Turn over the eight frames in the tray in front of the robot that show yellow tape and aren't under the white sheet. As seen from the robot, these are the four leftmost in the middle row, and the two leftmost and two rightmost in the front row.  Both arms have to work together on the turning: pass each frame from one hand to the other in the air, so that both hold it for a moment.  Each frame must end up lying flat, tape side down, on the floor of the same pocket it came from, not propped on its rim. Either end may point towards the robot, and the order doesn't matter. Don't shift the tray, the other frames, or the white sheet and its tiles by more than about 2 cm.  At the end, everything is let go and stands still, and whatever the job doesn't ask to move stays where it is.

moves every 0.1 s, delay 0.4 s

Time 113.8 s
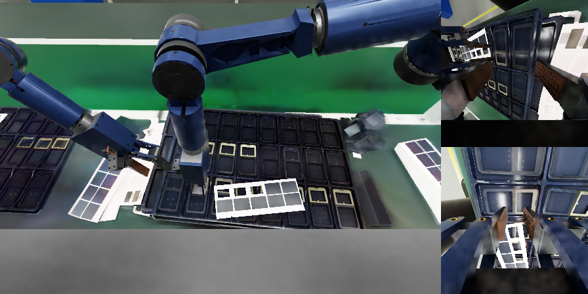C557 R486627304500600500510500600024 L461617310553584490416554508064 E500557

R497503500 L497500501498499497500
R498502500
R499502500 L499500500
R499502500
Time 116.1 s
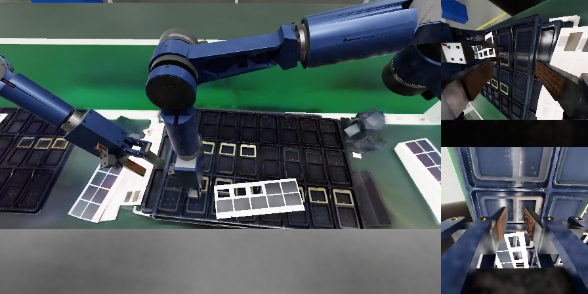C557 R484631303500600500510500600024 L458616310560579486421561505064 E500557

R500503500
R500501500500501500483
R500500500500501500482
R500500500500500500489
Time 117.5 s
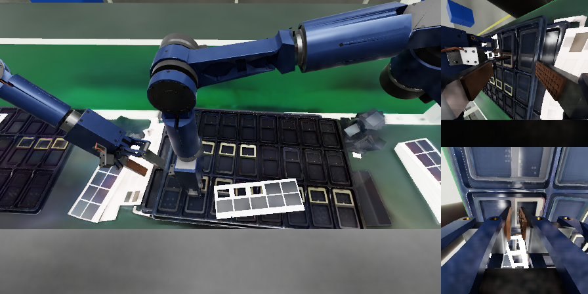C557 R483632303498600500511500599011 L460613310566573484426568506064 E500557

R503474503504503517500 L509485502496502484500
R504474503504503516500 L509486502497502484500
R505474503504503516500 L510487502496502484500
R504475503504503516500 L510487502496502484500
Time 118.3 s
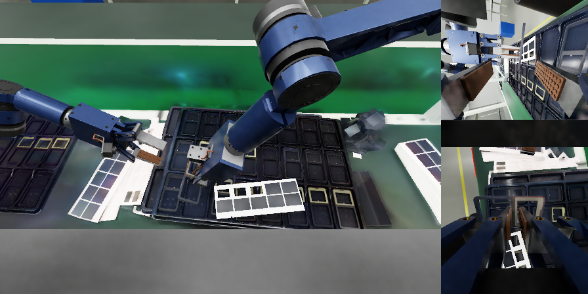C557 R484611304454588513521496598010 L468600312591532474467595502064 E500557

R502474504504504516500 L510486502497502484500
R501474503505503516500 L510486502496502484500
R501475502504503516500 L510486502496502483500
R499476503504502516500 L510487501497502485500
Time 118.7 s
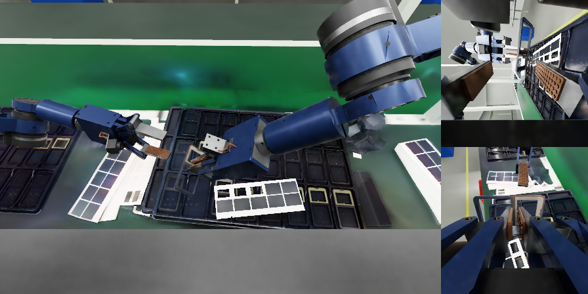C557 R484599305434573521527497596008 L472593313595506469493600497064 E500557

R498477503505502516500 L509488501498502487500
R498481502504503514500 L507490501498501489500
R498486499504501511500 L507493501498501492500
R499493500502501506500 L504497501499501496500
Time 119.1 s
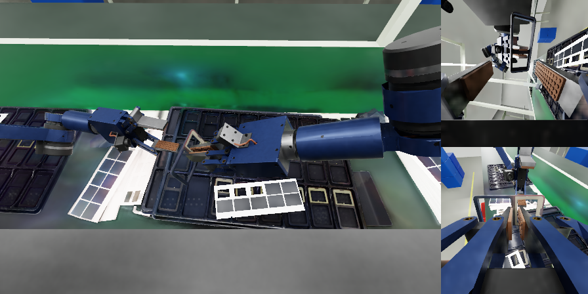C557 R484588306420552529533498595008 L476586314592480467518598492064 E500557

hold
hold
hold
hold
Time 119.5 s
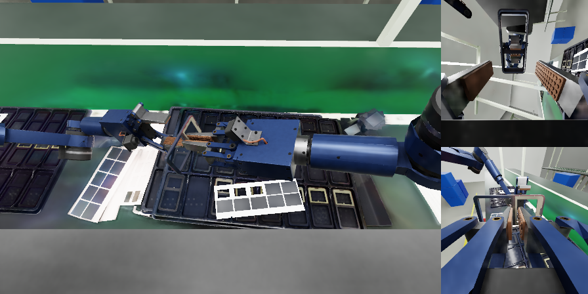C557 R484580307413535534536500593008 L479582314588466466532594488064 E500557

L505498498
L510496496
L512496495499500501500
L512496495
L512495495
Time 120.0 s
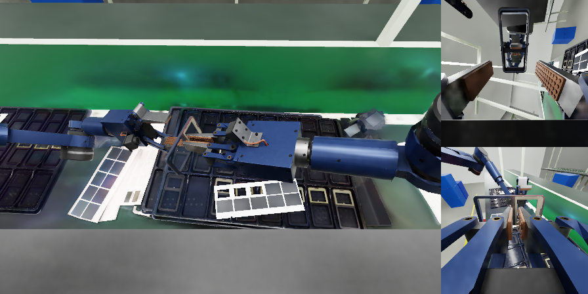C557 R484580307412534534536500593008 L479582314587466466532594488064 E500557

L510496495
L506498497
L503499499
L502499499499500500479
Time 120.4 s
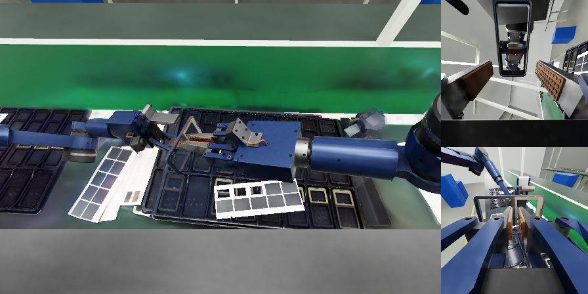C557 R484580307412534534536500593008 L484581312588466467531594487064 E500557

L501500499499500500479
L500500500500500500485
L500500500500500500495
L500501500500501500495
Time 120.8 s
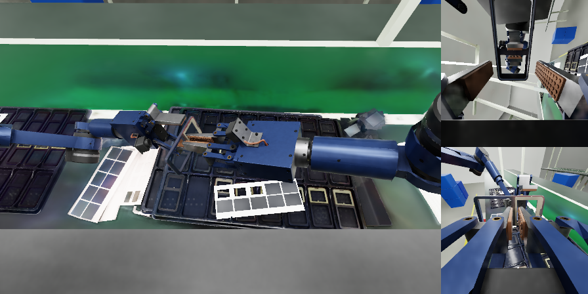C557 R484580307413534534536500593008 L486580311588466467531594487061 E500557

L500501500500500500495
L500500500500500500505
hold
hold
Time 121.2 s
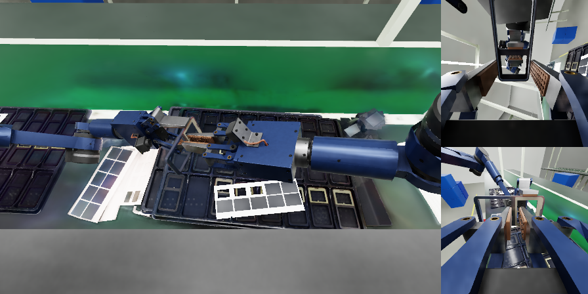C557 R484580307413534534537501593011 L487580311588466467532594487048 E500557

hold
hold
R500500500501500500514
R500500500501500500511
R500500500500500500507
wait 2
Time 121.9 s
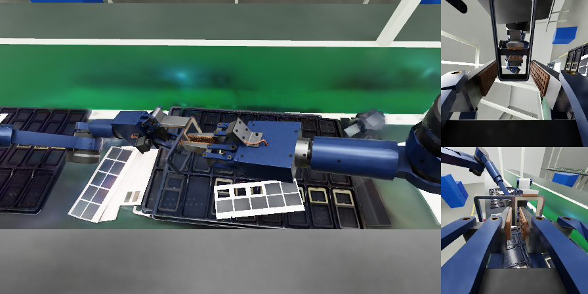C557 R484580307413534534537500593012 L487580311588466467531594486048 E500557

hold
R504499498499499497500 L496502501502499506500
R509498497498499493500 L493504503503498511500
R511498503498499492500 L494508503504497513500
R512501506497499491500 L496512501505497514500
R510501507497500493500 L497509500504498510500
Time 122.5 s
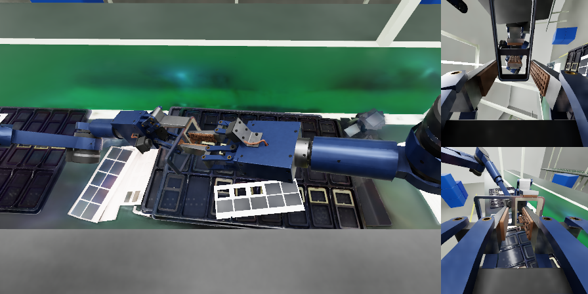C557 R484580306413535534536499593021 L486580311588467466530595487048 E500557

R509503507497500492505 L499509500504498510500
R510507508497499488505 L500512499504498513500
R507506507497500490500 L499510499503498511500
R506507506496500491500 L499510499504498510500
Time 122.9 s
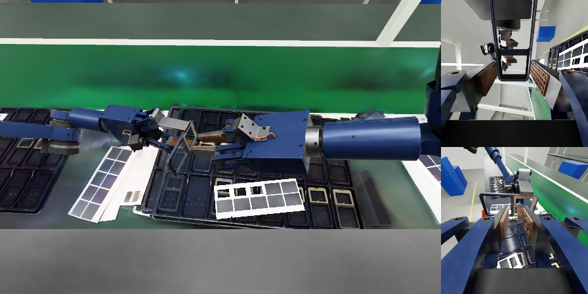C557 R489581306417547530533498594021 L485584312594487468512599493048 E500557

R507508507497498489500 L499512499505498512500
R507507506496499490500 L499509499504498511500
R506507505496499490500 L499509499504498511500
R506509507497499489500 L500512499504498513500
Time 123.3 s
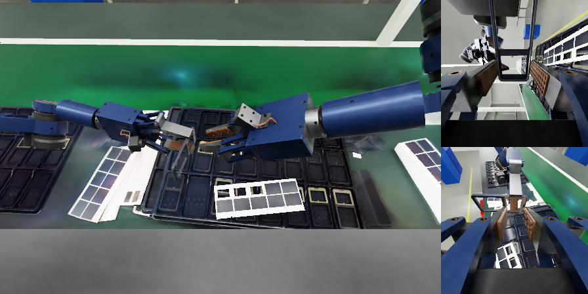C557 R492583309425561527531497595024 L485589312596505471494600499048 E500557

R505508506498499490500 L500510499504498511500
R505508506497499490500 L500509499504498510500
R506509507497498489500 L500511499504498512500
R505507506497498490500 L500510499504499511500
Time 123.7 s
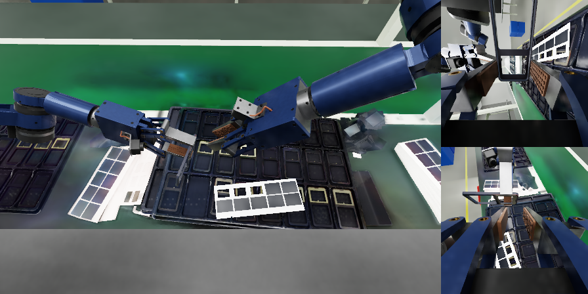C557 R496587312436574522529497596024 L484594311594525475476597504048 E500557

R504508505497499490500 L499510498505499511500
R505510507497499489500 L500511499505498512500
R505508505497499490500 L500509499504499510500
R504507506498499490500 L500510499504499511500
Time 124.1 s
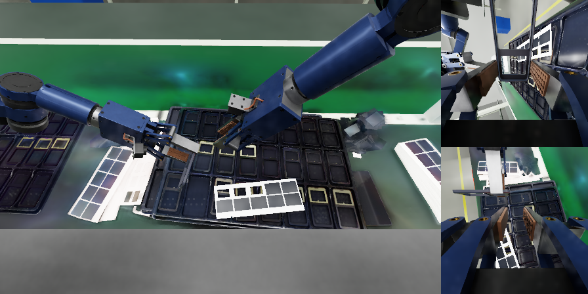C557 R499591315448584517526496596024 L484599310588542480458591508048 E500557

R505510506497498489500 L500512499504498513500
R504509505497498490500 L501510499505499511500
R504509506497498490500 L501510499506499511500
R505510506497498489500 L501511499505498512500
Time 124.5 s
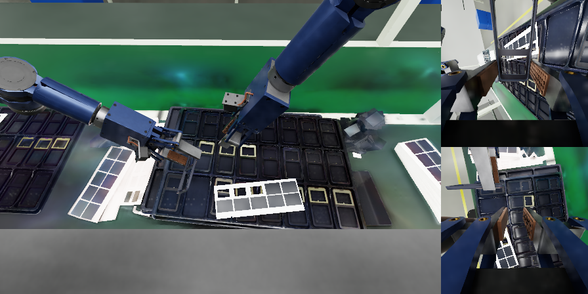C557 R501594318463592513524497597024 L484604310580558486443581512048 E500557

R504509505498499490500 L501509499505499510500
R503509506498499491500 L501509499504499511500
R505511506497499491500 L500511499504499513500
R504509505497499492500 L502509499505500510500
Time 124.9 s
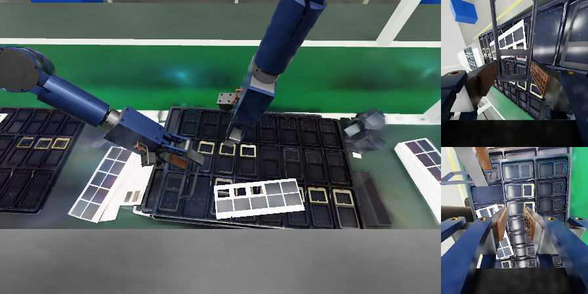C557 R502599321478597507520497598024 L481610310568573493428568513048 E500557

R503509505498499494500 L502509499504499510500
R504511506499499495500 L500511498504498513500
R504510505499499495500 L501510498504499511500
R504510505 L501510498504499511500
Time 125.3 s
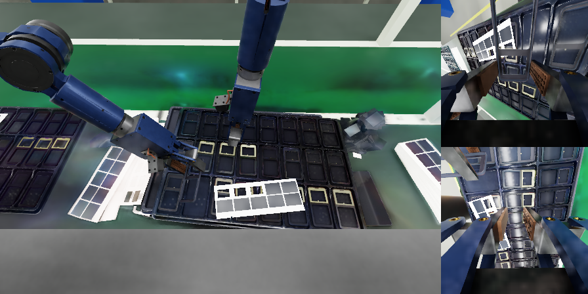C557 R504603324492600503518499598024 L481615309554584499417553515048 E500557

R504511506 L501512499504498513500
R504509505 L502510498504499511500
R504510505 L502510496504500511500
R504511506 L501511498504499512500
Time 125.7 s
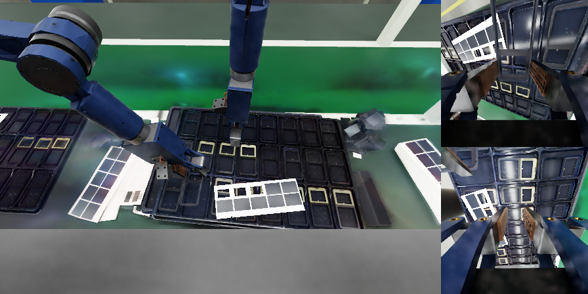C557 R506607326500600500517500599024 L480620309538592506408537515048 E500557

R504510505 L501510498503499510500
R504510505 L501511498503499510500
R504511505 L501512499504498511500
R503510504 L501511498503499509500
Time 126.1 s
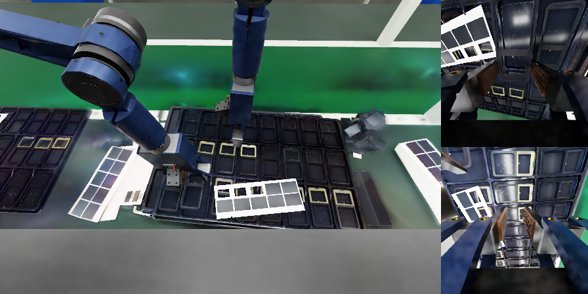C557 R507612329500600500517499599024 L480624309520597512403518514048 E500557

R503511504 L501511498501500504500
R504512505 L501512499
R503509503 L500509500
R502510503 L500506499
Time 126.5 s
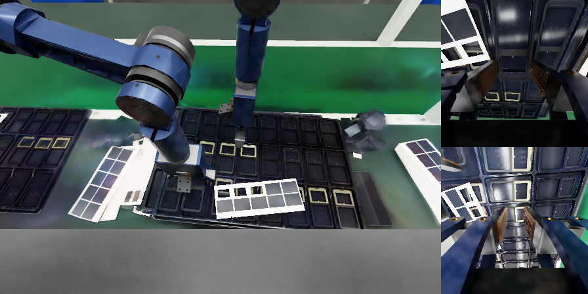C557 R509616331500600500517500599024 L480629309504598518401502511048 E500557

R502512503 L500505500
R501510501 L500503500500500500514
R501508500 L500501499500500500508
R495505500 L499495500499500498505
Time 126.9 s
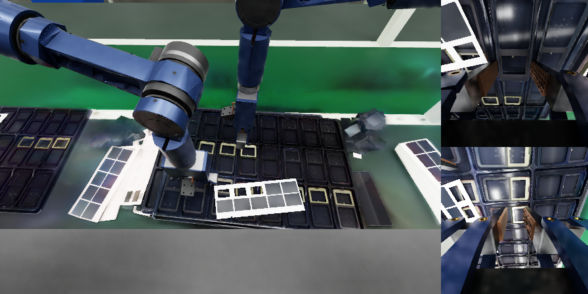C557 R510620333500600500517500599024 L480632309502598519401499512048 E500557

R488503500 L499490501498500497500
R491502500 L499492501
R492502500 L499493501498501495509
R488502500 L498491501495501490509
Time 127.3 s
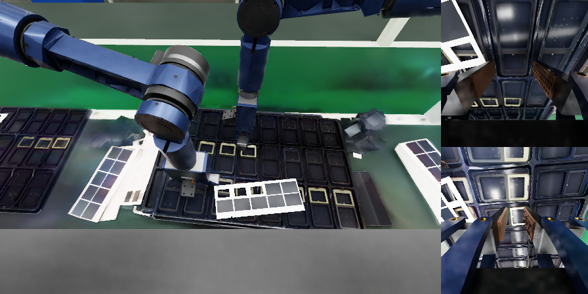C557 R511624333500600500517500599024 L480633309502598519401500511056 E500557

R486502499 L496490503495500490507
R492501499 L497494504497499495500
R492501500 L496494503497499494500
R488502500 L495492502495500490500
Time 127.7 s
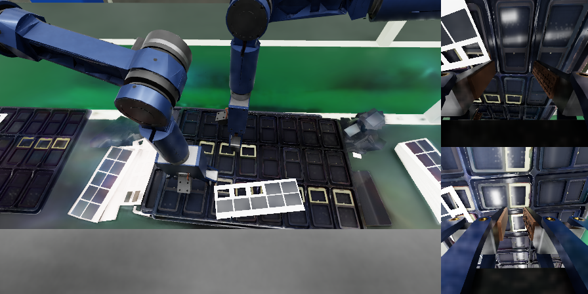C557 R506625333500600500517499599024 L480629309509598515401508513060 E500557

R486502499 L493491504494500490500
R492501500 L496495503497500495500
R492501500 L495497503497500494500
R488502500 L493495502495500490500
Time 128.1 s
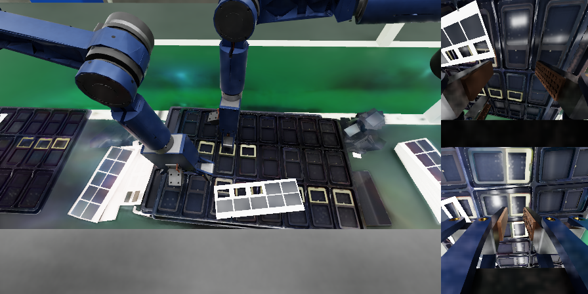C557 R502626334500600501517499599024 L480625309522597509403520513063 E500557

R487502499 L491494505495499491500
R492501499 L494496503497499495500
R493502499 L494498503497500495500
R491502500 L494497503496501493500
